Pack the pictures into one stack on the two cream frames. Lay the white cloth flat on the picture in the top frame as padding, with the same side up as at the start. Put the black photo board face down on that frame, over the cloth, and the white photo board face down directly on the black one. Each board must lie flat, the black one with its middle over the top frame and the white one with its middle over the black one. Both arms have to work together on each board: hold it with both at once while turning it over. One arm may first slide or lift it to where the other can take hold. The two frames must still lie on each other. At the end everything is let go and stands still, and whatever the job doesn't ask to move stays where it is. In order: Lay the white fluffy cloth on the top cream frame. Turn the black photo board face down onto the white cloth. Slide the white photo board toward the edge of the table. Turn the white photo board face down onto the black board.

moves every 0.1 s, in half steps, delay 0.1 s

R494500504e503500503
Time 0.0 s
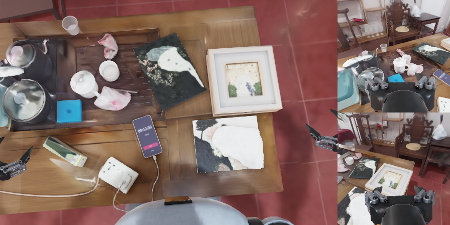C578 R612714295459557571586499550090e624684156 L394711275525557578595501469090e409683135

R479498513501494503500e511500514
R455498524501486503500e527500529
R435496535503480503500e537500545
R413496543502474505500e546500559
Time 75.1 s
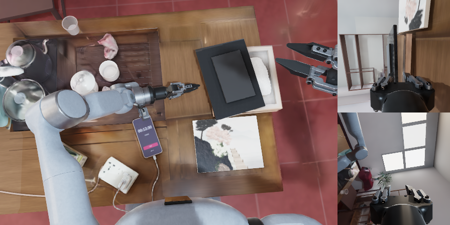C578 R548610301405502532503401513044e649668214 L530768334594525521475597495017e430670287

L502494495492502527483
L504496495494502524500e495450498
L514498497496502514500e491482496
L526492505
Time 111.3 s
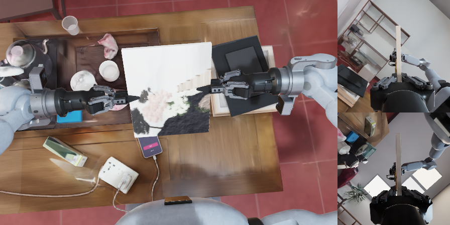C578 R518668305400502493504438422015e644647237 L484669298600499509506438422011e380624220

R499450497540500504490 L501454503539500500490
R500452496540500504490 L499454502539500502490
R498452495541500505490 L500452500540500502490
R498454495541500505490 L501454503540500502490
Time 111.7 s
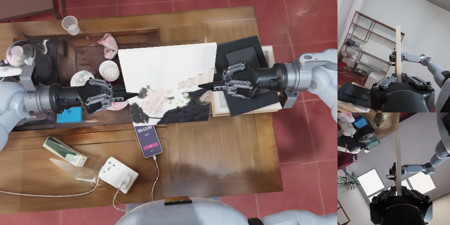C578 R518659304400502494505463407015e645647235 L484662298600499508507463407011e378626216

R499454497539500506490 L501454503539500502490
R497454497539500506490 L501454503539500500490
R498454495540500504490 L499452502541500501490
R498454495540500504490 L500452500539500502490
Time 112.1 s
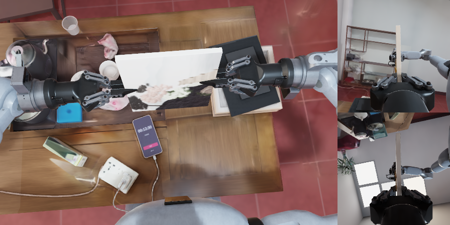C578 R518651304400501494506490401015e645647234 L484654298600499508508491401011e377627213

R498454495540500504490 L501450503539500502490
R499456497540500504490 L501452503539500502490e493514490
R499456497541500505490 L499450502541500501490e493516490
R497456497541498505490 L499450502541500501490
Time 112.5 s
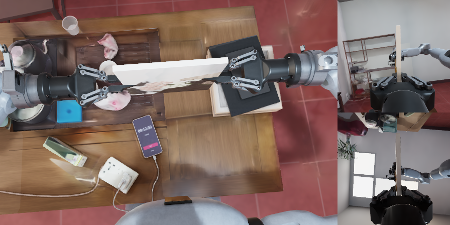C578 R519643303400500494506519402015e645647233 L484647298600499507507519402011e377628211

R497456497540500502490 L499450502539500502490
R497458497540500502490 L499450502539500502490
R497458497540500504490 L499450502541500501490
R496460498540500504490 L500450500539500500490e494518499
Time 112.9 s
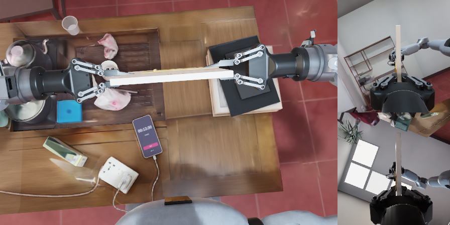C578 R519634302400499494505546411015e645646233 L484639299600500507506546411011e376629210

R498458499540500504490 L500448500539500502490e491522500
R496458498540500502490 L500448500539502502490
R496458498540500502490 L500448500541502501490
R498462499540500504490 L501450498540502502490e493518506
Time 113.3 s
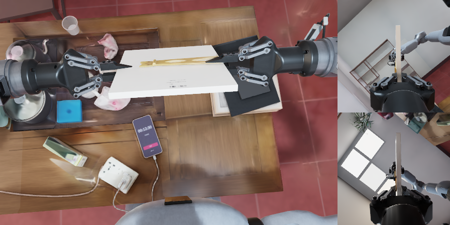C578 R519626301400499494504569428015e644644234 L484631299600500507505569428011e376631210

R498462499538500503490 L499450497539500502490e490526507
R496460498539500502490 L500450496539500502490
R496460500540500502490 L500448496539502502490
R497462501540500504490e496502514 L499450497540502502490
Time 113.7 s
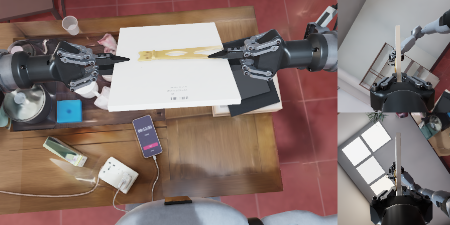C578 R519618300400498493502587450015e644643235 L484623300600500507503586450011e375635212

R497462501540500504490e497508516 L502450496540502502490e490538522
R497462501540500504490 L502452495539502502490
R497462501540500504490 L501450494539502502490
R498468499531500503490 L501458492532502501490
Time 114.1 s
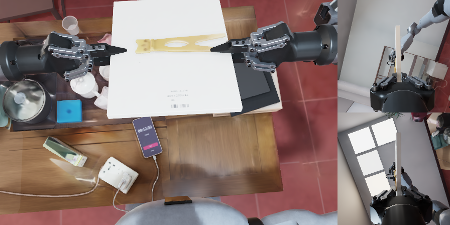C578 R519611300400499493500597477015e643647239 L484615301600501507500597476011e374640216

R498476499523498503490 L502466490524502500490
R497488501510498502490 L501480492512502499490
R497496503 L501490494
R497500503 L501496494
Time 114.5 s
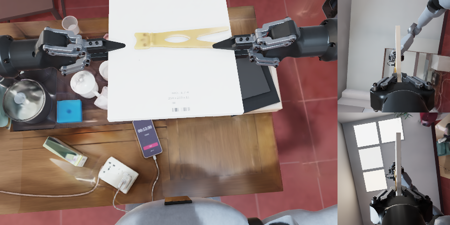C578 R519608300400498492499599486015e642652244 L484611301600501507500599486011e373645220

R497500503 L501496494
L501496494
L501494494
L501496494
L501496494
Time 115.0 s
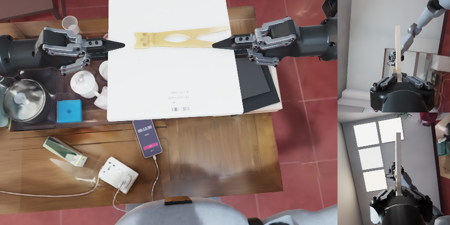C578 R519608300400498492499599486015e642652244 L484611301600501507500599486011e373646220

L502496495
R497502501500500500530 L502496495
R497502501500500500530 L502496495
R499500502500500500525 L500494496
R503500503499502502508 L496492498
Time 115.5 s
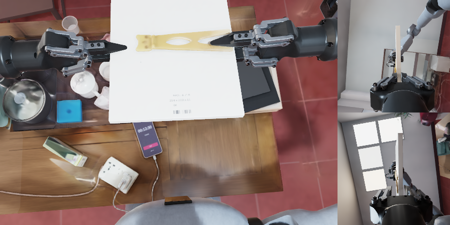C578 R518608300400498492500599487043e642652245 L485612300600501506500599486011e373646220

L497494501
L497496501
L497496501
hold
